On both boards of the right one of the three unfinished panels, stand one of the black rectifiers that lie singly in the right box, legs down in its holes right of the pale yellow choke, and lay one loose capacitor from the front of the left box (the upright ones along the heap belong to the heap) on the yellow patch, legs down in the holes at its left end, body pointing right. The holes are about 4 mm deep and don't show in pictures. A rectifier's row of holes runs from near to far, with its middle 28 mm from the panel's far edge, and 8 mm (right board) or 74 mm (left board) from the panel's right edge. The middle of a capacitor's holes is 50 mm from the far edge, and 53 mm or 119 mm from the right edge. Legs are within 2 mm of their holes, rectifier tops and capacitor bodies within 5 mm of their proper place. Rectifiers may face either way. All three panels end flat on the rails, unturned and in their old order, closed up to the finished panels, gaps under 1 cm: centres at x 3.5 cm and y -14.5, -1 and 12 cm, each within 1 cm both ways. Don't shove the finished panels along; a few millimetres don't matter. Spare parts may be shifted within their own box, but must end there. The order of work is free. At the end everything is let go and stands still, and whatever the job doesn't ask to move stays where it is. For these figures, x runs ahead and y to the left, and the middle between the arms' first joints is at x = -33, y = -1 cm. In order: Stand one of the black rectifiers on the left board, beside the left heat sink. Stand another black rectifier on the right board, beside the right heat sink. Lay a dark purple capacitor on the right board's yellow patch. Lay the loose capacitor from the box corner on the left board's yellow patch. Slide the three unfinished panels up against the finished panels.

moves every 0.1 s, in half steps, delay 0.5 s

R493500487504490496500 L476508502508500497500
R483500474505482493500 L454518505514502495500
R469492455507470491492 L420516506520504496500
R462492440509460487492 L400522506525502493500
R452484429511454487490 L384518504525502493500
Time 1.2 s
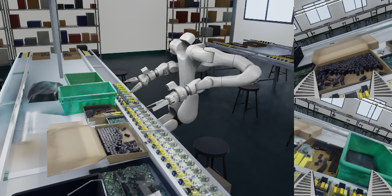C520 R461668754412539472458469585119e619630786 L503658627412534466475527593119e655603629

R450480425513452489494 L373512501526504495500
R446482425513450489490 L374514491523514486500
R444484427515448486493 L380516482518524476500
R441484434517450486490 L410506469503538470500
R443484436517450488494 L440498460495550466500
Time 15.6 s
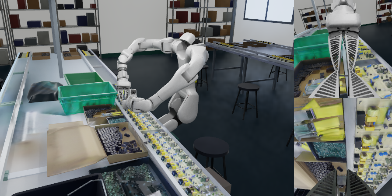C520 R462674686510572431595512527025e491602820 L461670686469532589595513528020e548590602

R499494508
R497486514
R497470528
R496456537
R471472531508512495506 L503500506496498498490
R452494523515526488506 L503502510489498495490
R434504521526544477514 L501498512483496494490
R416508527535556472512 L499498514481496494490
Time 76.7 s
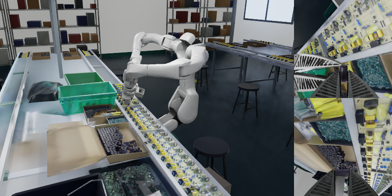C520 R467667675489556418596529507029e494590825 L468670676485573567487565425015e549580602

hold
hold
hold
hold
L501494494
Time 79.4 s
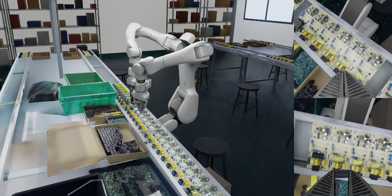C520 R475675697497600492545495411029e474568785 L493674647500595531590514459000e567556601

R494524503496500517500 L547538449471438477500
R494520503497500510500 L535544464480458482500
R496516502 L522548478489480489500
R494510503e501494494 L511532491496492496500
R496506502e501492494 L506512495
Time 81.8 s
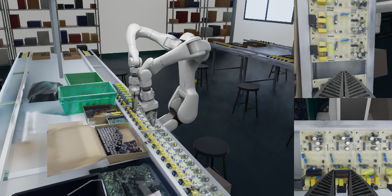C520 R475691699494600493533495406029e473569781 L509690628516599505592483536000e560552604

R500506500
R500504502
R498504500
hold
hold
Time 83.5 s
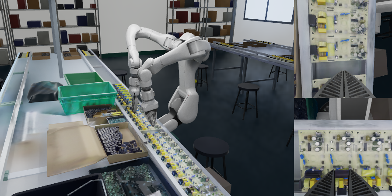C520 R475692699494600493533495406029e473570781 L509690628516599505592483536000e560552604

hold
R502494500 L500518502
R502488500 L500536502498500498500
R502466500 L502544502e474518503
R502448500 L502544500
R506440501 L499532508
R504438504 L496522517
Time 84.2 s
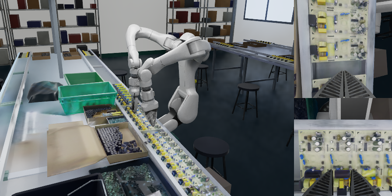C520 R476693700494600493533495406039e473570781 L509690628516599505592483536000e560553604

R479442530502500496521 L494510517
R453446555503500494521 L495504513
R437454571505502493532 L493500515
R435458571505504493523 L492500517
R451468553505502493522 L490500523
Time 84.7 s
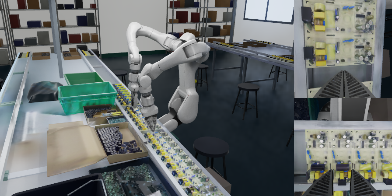C520 R474684700493600493534496406039e475566784 L509700629516599504592483536000e555557605

R468476538504502496512 L491500527
R492488519502502496506 L491500529
R505492506e508476497 L491500529
R510496499e507470491 L491500529
R507490491 L491500529
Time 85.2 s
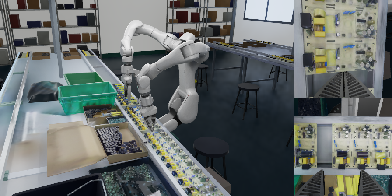C520 R461673714496600497534499406080e477563793 L508700633517599504592483536000e552557606

R507492493 L493500525
R510496497 L492500523e490510503
R508498497 L494500517e494510501
R506498497e505480493 L499502512
Re505480493 L501500508
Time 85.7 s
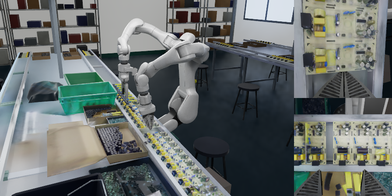C520 R457672718497600499534500406088e479560794 L505700639517599504592483536000e548558608

R498496498 L499500508
L499500508
L499498506
L500490498
L501482492
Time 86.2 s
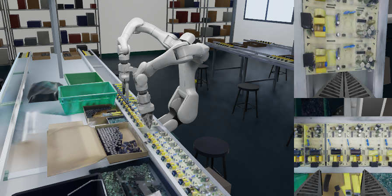C520 R459671718498600499533499406088e479559794 L504701643516599504592483536000e545559609

L503456492
L499432494
L497414490500500502530
Re504488498 L497406486500500502530
Re504488498 L495420488500500502540
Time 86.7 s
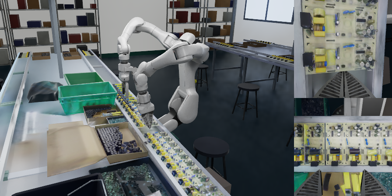C520 R458671717498600498534499406088e479558793 L504700643517598504592483536000e546558609

L493436493500500502534
L496464498500500502522
L496486500500502502507
L500496500
hold
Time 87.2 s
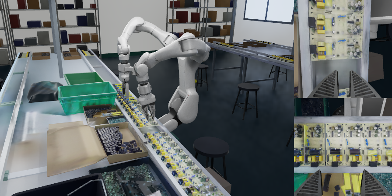C520 R458671718498600498533499406088e479557793 L506683641517598505591482536032e553550608

hold
hold
hold
hold
hold
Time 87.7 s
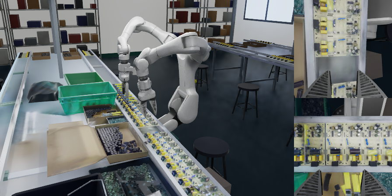C520 R458671717498600498534499406088e480556793 L505677640517599505592483536058e557546609

hold
hold
hold
hold
hold
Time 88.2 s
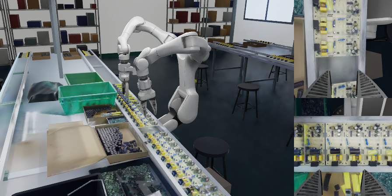C520 R458671717498600498534499406088e480556792 L505677640517599505592483536058e557546609

hold
hold
hold
hold
hold
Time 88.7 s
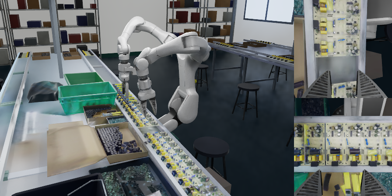C520 R458671717498600498534499406088e480556792 L505677640517599505592483536058e557546609

hold
hold
hold
hold
hold
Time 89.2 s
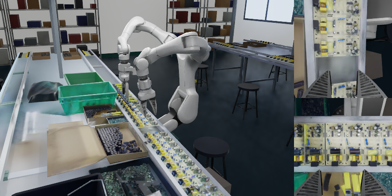C520 R458671717498600498534499406088e480556792 L505677640517599505592483536058e557546609

done
